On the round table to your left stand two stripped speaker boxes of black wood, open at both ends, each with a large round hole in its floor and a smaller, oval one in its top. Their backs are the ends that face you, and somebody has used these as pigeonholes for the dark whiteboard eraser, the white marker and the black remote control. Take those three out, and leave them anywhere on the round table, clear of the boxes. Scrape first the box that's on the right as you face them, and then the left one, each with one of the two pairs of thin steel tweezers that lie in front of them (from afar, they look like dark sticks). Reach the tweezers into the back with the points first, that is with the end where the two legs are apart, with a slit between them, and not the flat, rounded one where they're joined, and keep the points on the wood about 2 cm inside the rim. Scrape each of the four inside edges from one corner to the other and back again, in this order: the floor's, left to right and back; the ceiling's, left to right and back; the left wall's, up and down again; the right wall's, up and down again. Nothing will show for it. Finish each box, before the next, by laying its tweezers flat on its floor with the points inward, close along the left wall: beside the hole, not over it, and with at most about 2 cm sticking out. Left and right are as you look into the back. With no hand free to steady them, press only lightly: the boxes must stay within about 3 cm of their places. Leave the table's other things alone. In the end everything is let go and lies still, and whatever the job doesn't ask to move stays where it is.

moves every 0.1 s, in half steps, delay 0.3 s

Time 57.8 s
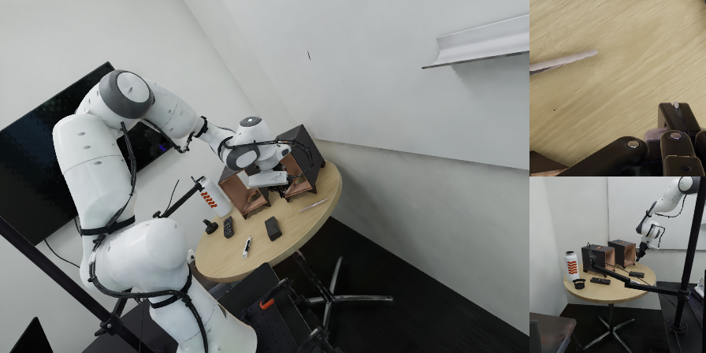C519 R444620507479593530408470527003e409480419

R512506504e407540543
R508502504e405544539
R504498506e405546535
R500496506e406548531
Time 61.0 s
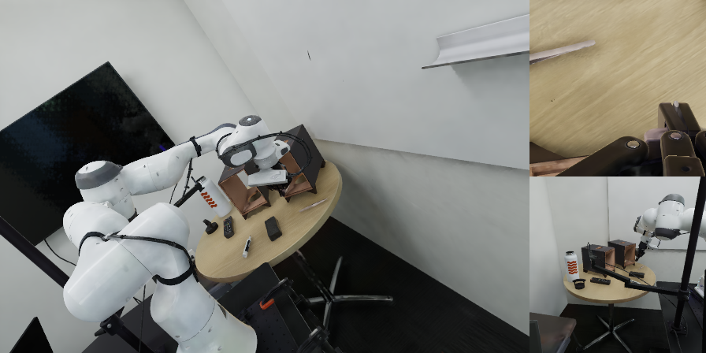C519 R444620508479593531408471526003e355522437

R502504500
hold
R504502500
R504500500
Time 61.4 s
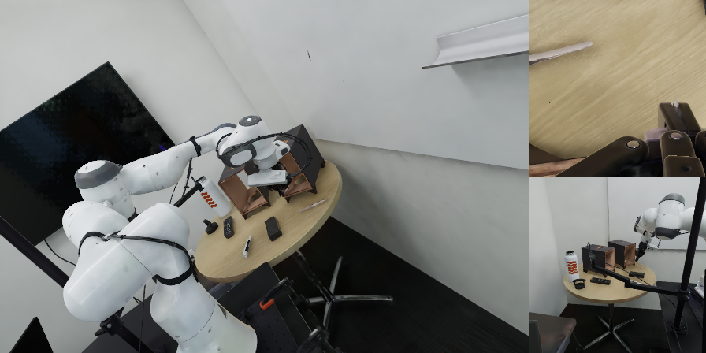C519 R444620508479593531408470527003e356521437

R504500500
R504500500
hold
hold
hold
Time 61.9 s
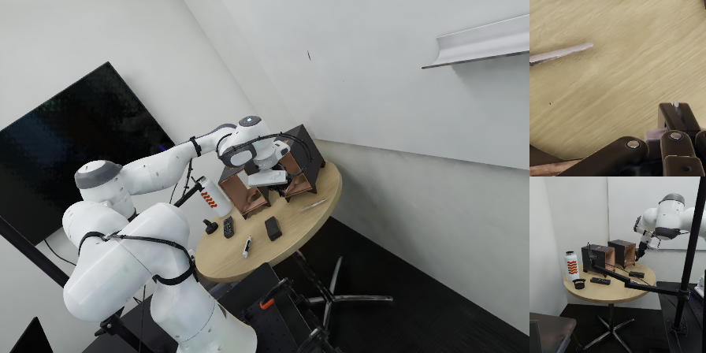C519 R444620508479593531408471527003e356521437

hold
R502500498e502496500
R502500490496502500497e502488498
R504498478492506500497e506476496
R505496464486510500497e510458492
R507492450482516502497e516440486
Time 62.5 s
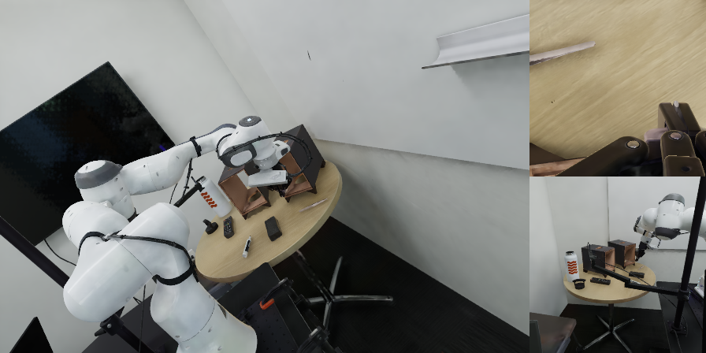C519 R444620508480593531408471526003e356521437

R505488440478522502497e522424480
R503484432476524504497e530410474
R501480428474524502497e535398467
R499476424474524502497e543390459
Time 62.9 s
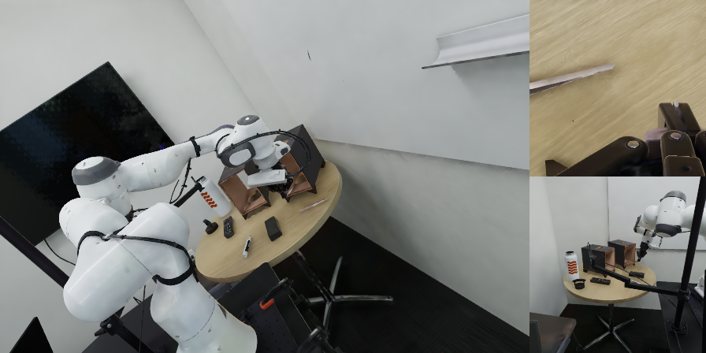C519 R446621502483596524408476530003e357517436

R497472426476522500497e551382451
R495470428476520500497e561378443
R495466434480518498497e569378435
R495464444484514496497e577380429
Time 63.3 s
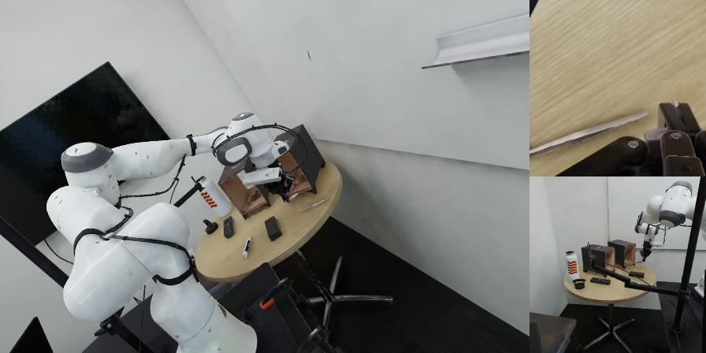C519 R448619491487599511410484541003e360505432

R493462456488510494497e583384421
R492460468494506492497e589390415
R488458482500504492497e593398409
R484456496506500492497e595408405
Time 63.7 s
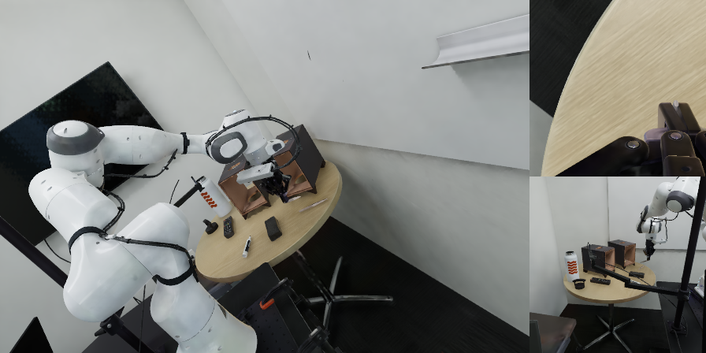C519 R449614482493600499410494544003e368490425

R480456506510498494497e596418402
R476456516516496494497e595430405
R472454522520496496497e593442407
R468454524522496498497e587452411
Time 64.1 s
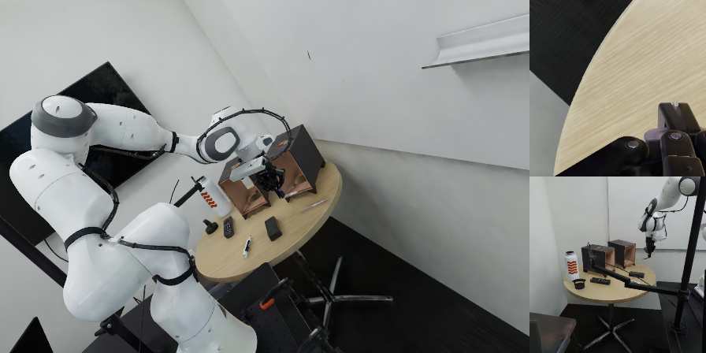C519 R449608482502600498408503539003e379476413

R466456525522498500497e581462417
R464460521520498502497e573472425
R466466517518500502497e563480435
R472476508514502502497e551486447
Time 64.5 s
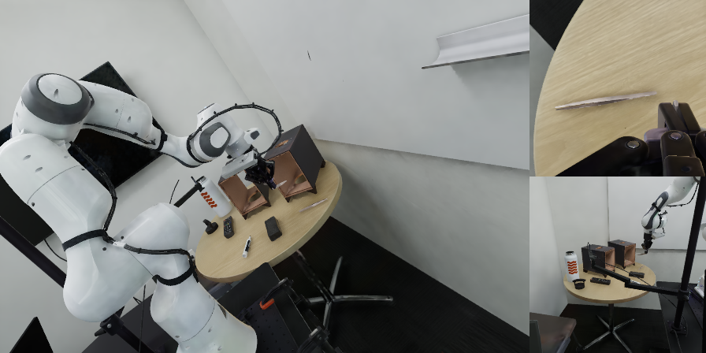C519 R446599489507599510405504531003e391468401

R482486498510504502497e537492459
R494498486504508504497e524496476
R504512476498510502497e512498490
R510524470492512502497
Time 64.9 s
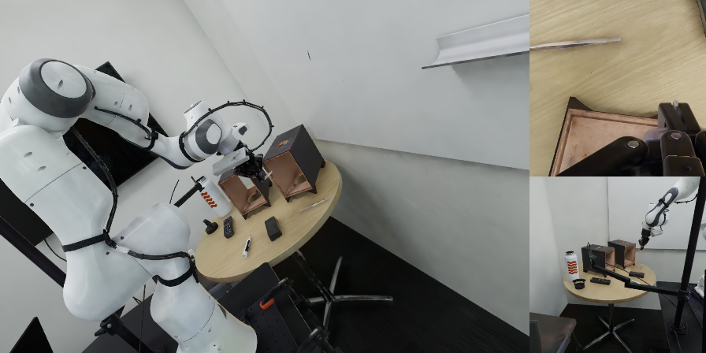C519 R440591496507597522403502525003e399465392

R514530468490512500497
R516532468490514500497
R518532468490514500497
R518532468490514500497
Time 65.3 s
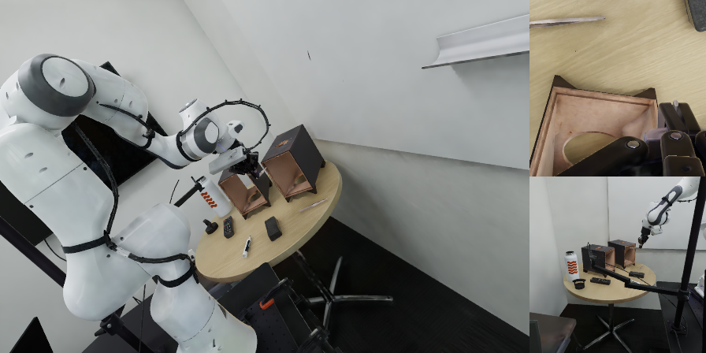C519 R437587499505596528402499522003e403464387

R518528472490510500497
R518520480492508498497
R514512490494504498497
R508506496494502498497
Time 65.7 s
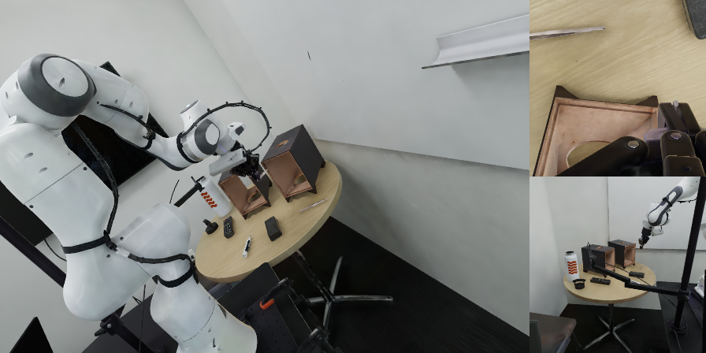C519 R437589497505596527403498525003e403464387

R504502500
R502498504
R502496506
R500494506
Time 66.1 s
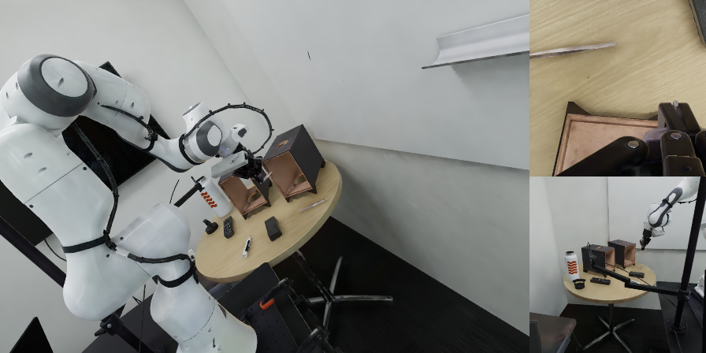C519 R439592494506597524404499528003e403464388

R498496506
R498498504
hold
hold
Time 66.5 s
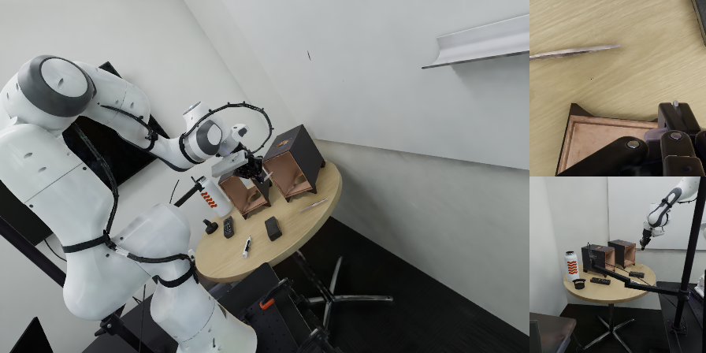C519 R439591494507597523404500528003e402464389

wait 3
Re502500498
Re502500498
Re502500498
Re502500496
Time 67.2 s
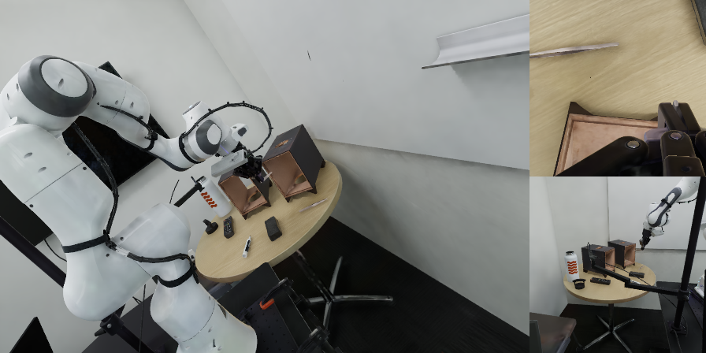C519 R439591495507597523404500528003e402464389

R500498500e502500496
Re500500496
R500496500e500498496
R500496500e500498496
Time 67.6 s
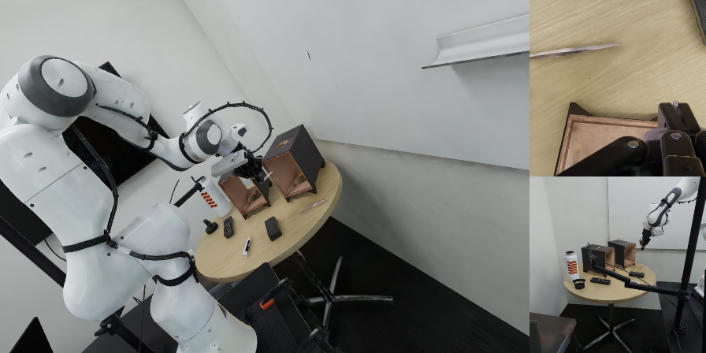C519 R439591495507597523404500528003e402464389

R500494500502500500497e498498496
R502494500e498498494
R502494500e498498494
R502494500e498498496
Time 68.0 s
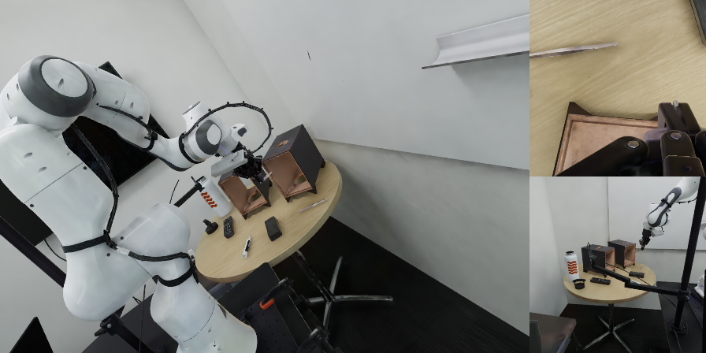C519 R439591495507597523404500528003e402464389

R502494500e496498496
R500494500e496498496
R500494500e494498496
R500494500e494498496
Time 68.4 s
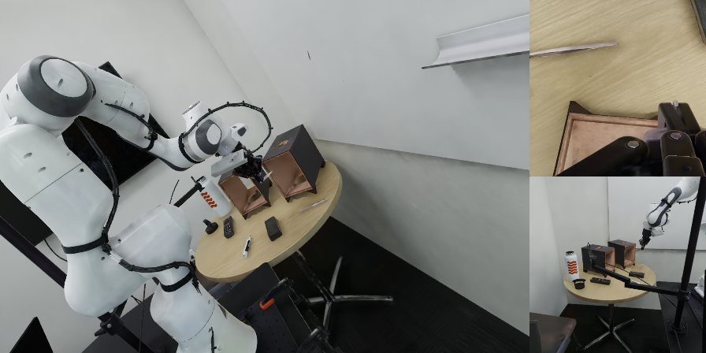C519 R439591495507597523404500528003e402464389

R500494500e494498496
R500496500e492498496
Re492498498
Re492500498
